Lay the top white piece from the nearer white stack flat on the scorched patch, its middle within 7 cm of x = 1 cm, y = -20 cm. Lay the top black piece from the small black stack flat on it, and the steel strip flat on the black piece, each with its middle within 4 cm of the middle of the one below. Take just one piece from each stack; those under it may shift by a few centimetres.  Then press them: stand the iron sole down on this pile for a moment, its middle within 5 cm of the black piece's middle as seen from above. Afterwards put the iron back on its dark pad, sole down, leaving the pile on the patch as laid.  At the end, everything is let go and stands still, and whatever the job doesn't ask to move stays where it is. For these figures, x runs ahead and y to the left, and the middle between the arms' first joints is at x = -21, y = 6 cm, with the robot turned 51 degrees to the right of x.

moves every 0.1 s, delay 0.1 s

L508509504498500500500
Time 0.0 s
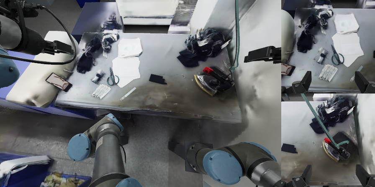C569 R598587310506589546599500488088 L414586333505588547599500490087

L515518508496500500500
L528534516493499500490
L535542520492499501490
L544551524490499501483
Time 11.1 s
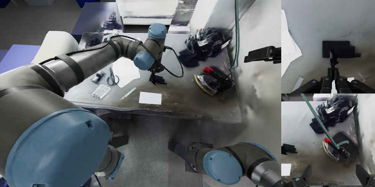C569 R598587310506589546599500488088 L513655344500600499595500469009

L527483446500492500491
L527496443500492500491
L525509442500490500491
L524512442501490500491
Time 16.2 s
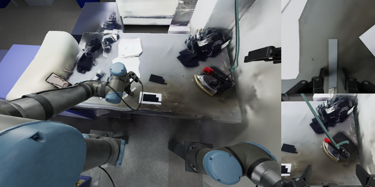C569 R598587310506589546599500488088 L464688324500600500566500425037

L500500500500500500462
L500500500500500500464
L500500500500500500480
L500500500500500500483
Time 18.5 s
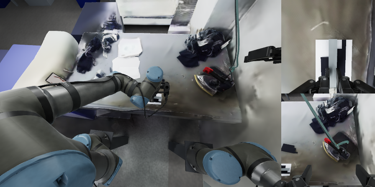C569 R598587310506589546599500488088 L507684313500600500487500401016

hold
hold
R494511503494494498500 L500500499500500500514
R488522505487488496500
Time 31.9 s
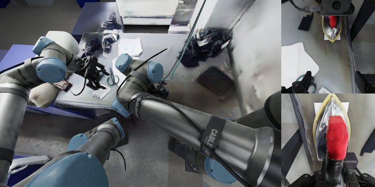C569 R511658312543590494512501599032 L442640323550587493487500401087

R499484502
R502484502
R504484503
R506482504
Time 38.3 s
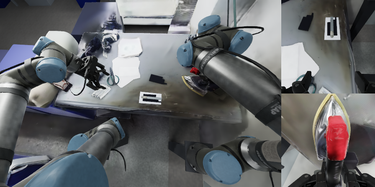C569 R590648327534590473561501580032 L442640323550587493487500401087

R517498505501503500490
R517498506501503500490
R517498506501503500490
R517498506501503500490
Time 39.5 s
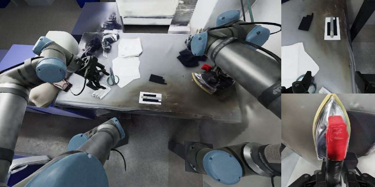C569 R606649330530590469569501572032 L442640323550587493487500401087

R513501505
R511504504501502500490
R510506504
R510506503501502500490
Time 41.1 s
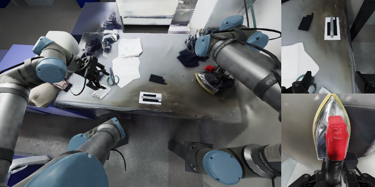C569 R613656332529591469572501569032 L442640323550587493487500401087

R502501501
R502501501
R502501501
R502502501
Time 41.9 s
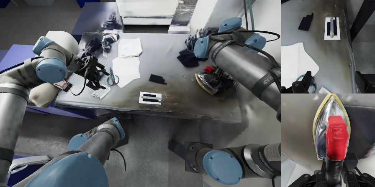C569 R613658332529591469572501569032 L442640323550587493487500401087

R501501501
R501501501
hold
hold
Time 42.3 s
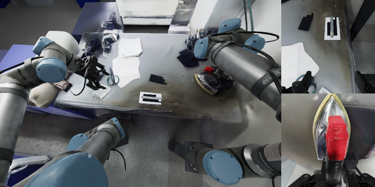C569 R613659332529591469572501569032 L442640323550587493487500401087

hold
hold
hold
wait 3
R501500500500501500528
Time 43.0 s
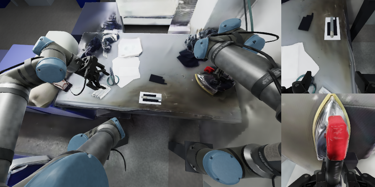C569 R614659332529590469572500569032 L442640323550587493487500401087

R501500500500501500528
R500500500500501500528
R499501500499500500520
R499501499499500500507
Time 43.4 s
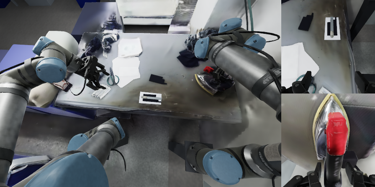C569 R614659332529591469573500569056 L442640323550587493487500401087

hold
R496490503
R492478508
R488463513
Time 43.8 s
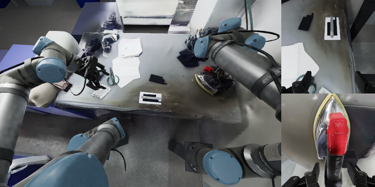C569 R613656333529590468573501569060 L442640323550587493487500401087

R486458514
R480456509
R475459504
R463467488501500500510
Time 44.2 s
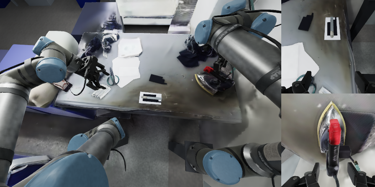C569 R607642337529590468573501569060 L442640323550587493487500401087

R456474477501500500510
R450480465500500500518
R450483464499500500509
R452485465500500500515
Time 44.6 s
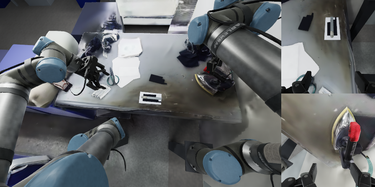C569 R589632327529590469573500569078 L442640323550587493487500401087

R455487468500500500507
R467490475500500500509
R475493481
R489496490
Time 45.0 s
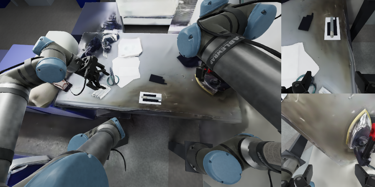C569 R575628317529591469573500569087 L442640323550587493487500401087

R495498496
hold
hold
hold
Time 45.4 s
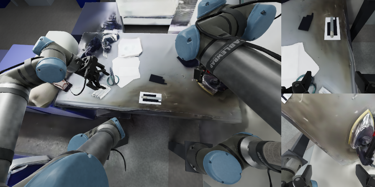C569 R574627316529591469572500569087 L442640323550587493487500401087

hold
hold
hold
hold
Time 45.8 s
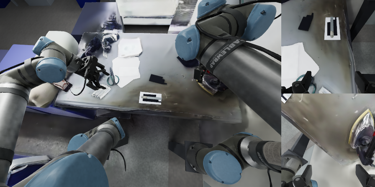C569 R574628316529590469573500569087 L442640323550587493487500401087

hold
hold
hold
hold
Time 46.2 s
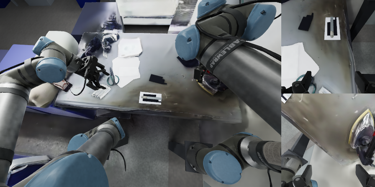C569 R574627316529590469573500569087 L442640323550587493487500401087

hold
hold
hold
hold
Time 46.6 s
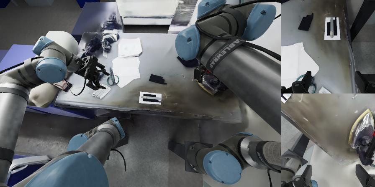C569 R574627316529590469573500569087 L442640323550587493487500401087

done
